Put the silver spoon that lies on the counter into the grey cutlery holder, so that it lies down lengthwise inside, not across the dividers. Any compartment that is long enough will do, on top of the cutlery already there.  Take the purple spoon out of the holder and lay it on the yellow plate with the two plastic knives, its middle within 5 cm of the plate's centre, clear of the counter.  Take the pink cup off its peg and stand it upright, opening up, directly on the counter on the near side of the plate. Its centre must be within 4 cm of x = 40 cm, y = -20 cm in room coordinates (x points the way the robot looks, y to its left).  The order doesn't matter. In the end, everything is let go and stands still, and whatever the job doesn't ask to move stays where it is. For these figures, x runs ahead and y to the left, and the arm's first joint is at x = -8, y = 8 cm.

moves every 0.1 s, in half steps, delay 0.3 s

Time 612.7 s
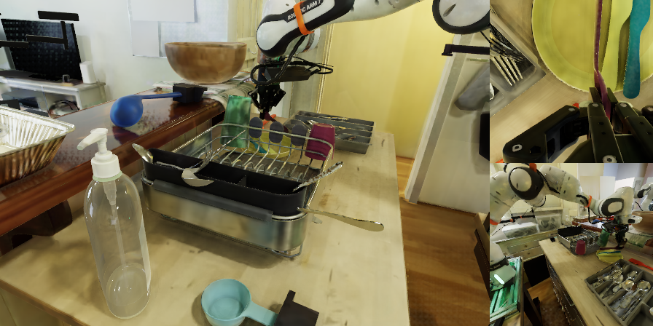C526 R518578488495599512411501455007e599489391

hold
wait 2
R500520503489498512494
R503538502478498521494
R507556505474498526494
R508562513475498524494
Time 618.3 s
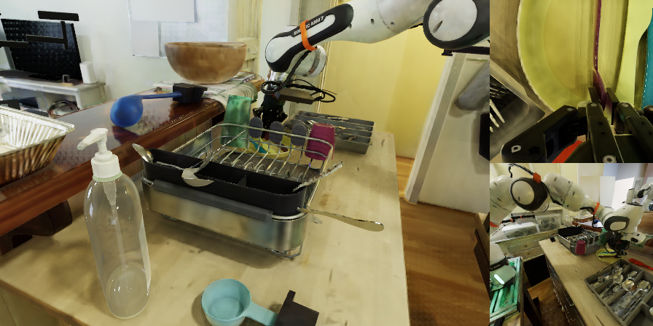C526 R519595488479598495413479455014e603497400

R503398495504488508540
R515400489507476517540
R526408481508466523532
R532426476508460530523
R535440476508460533514
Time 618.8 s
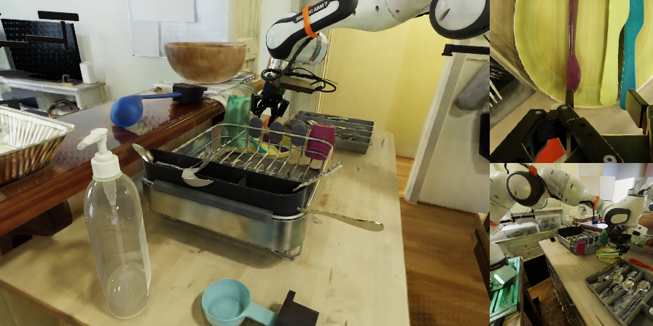C526 R518584488476597496415477452057e605492398

R539452469510458534506
R543458464513458534500
R549464456514458535500
R555466451514460535500
R565470443517460534500
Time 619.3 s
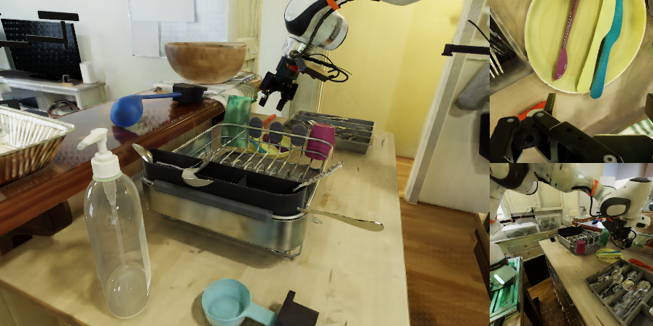C526 R522571484462592491434466433084e614477396

R573472439517460534500
R575478436517460534500
R576482439517462534500
R573484439518462533500
R570484440516460533500
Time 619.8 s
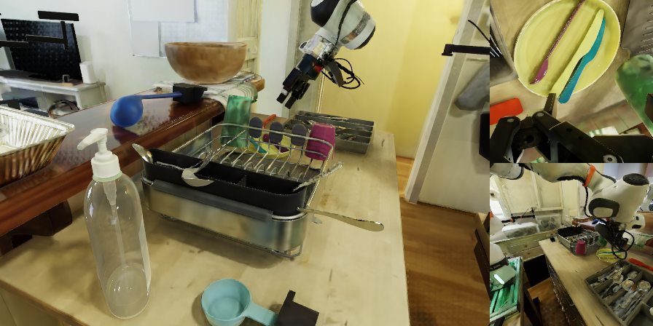C526 R531565474446583484463459417084e626465392

R568482440516460533500
R566480442514460535500
R566480442514460535500
R565482441516462536500
R561488443516462536500
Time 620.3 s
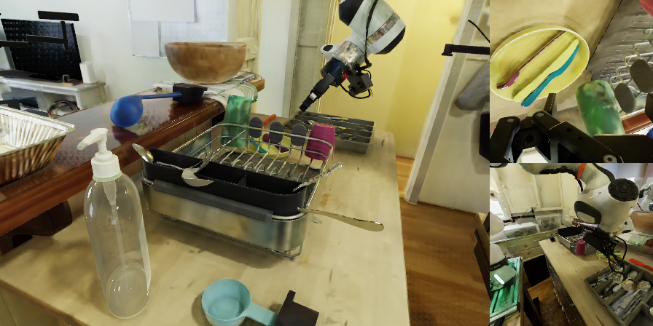C526 R544564462436572474494461408084e636458388

R553492447516464533500
R536492464513474527500
R527494473513476524500
R520496475513478524500
R518496478511480523500
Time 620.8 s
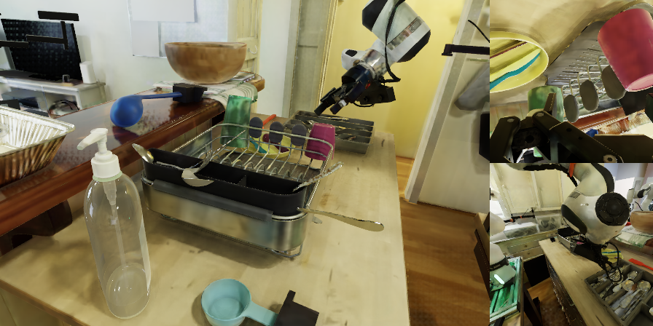C526 R556563449431561460525468408084e642455386

R515498489509484519500
R512498494507488517500
R508498499508490516500
R507502500507490515500
R507502500507490515500
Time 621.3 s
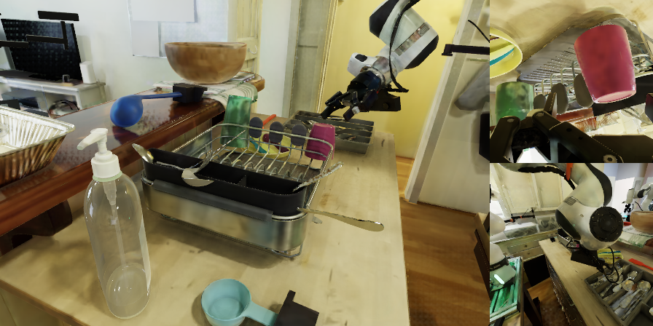C526 R560564442431555453541475412084e644455386

R506504502507490515500
R506506502507490515500
R504506508506492512500
R502506514504496508500
R500504517503498507500
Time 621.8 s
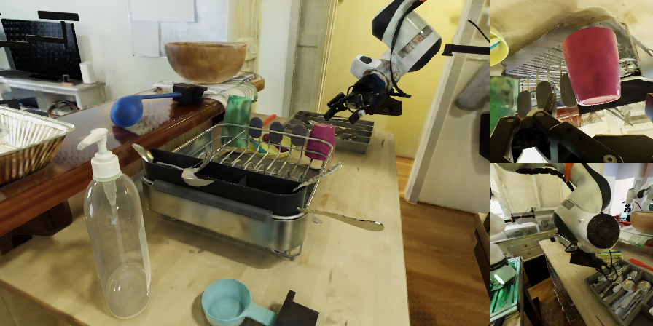C526 R562564438431552449548480415084e645455386

R500504520504498505500
R500504520504500505500
R499504522
R499504522
R497504518
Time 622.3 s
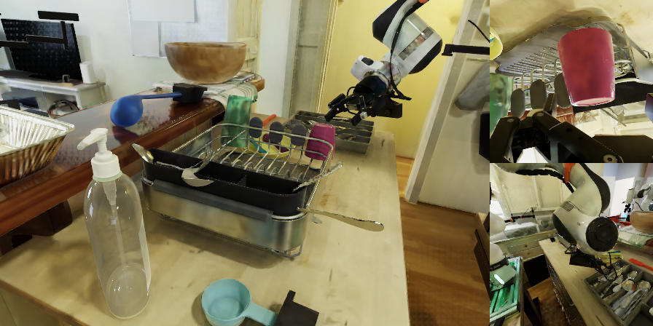C526 R563564437431551448551482416084e645455386

R495502514
R494502508
R495500504
hold
hold
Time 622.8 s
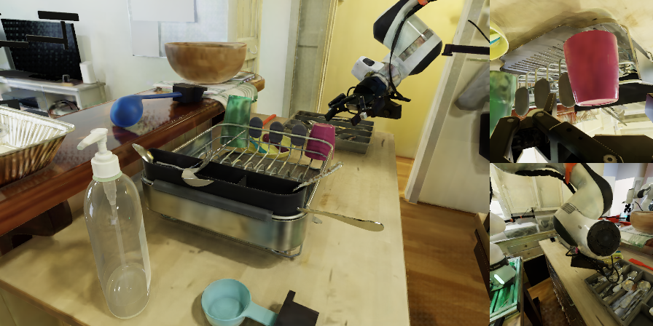C526 R563565439430550449551484415084e646456388

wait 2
R490510486512502494500
R481518472525502489500
R469528458525502489500
R465528446521502491500
R470522446516502494500
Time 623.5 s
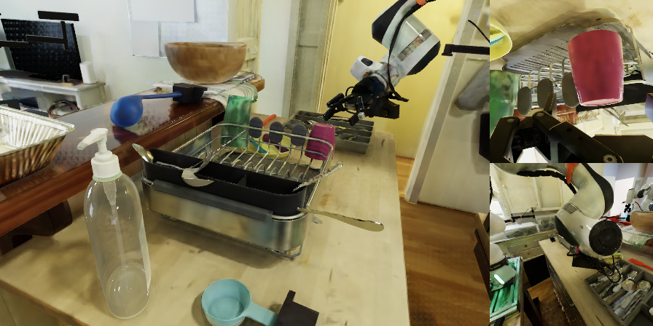C526 R562566440430551450551486415084e645456388

R477520456512504497500
R489512470508504499500
R494510478506504499500
R496508482504504498500
R493508483
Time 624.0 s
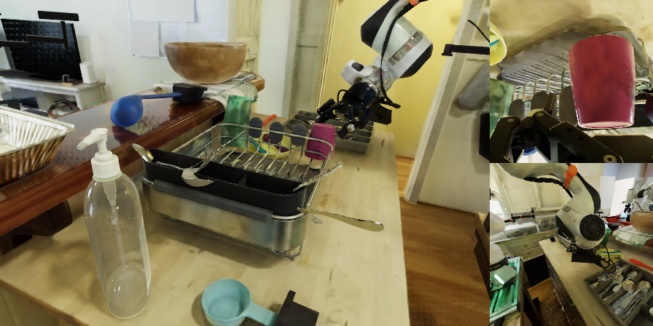C526 R554571433433559455551492414084e642454384

R491510481
R488510482
R488512482
R489512485
R492510487
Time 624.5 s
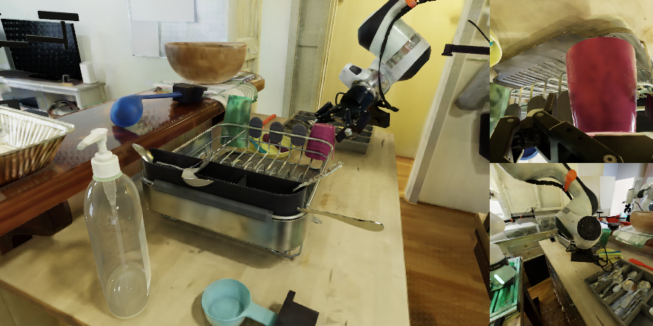C526 R552573431433560455551493414084e641454384

R497508490
R497508493
R499506494
R499506494
R501502496
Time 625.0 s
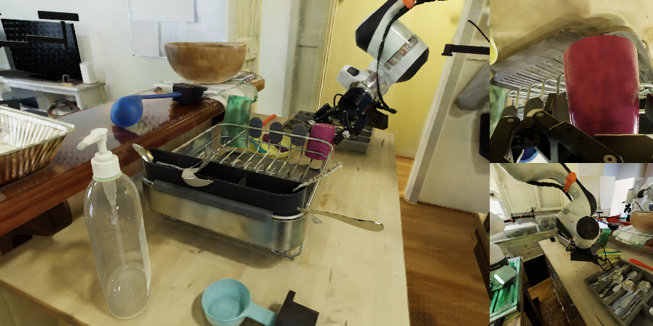C526 R551574430433560456551493414084e640454383

hold
R503498500
R504496501
R504496501
R503496500
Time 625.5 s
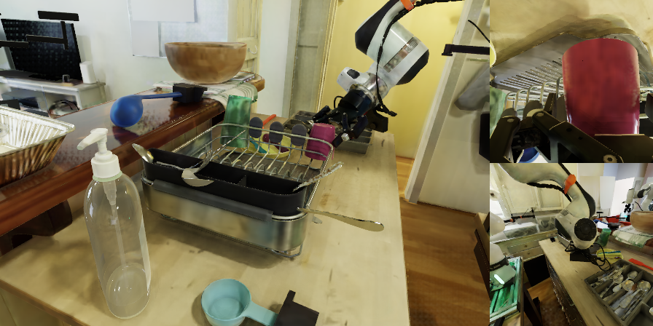C526 R550575429433560457550493413084e640454383

R501496498
R501496498
R501496498
hold
hold
hold
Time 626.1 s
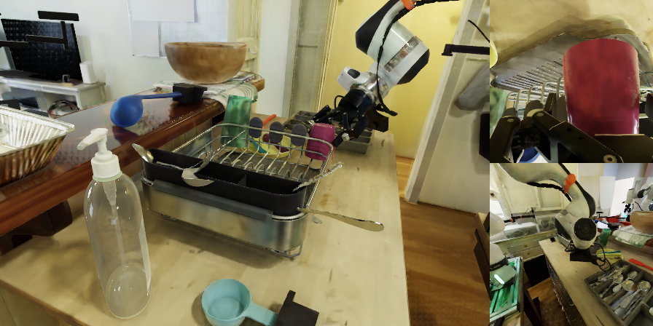C526 R551575429433560457549494413084e640454383

hold
hold
R498500499499500502460
R500500500499500502460
R500500500499500502460
R500500500499500502460
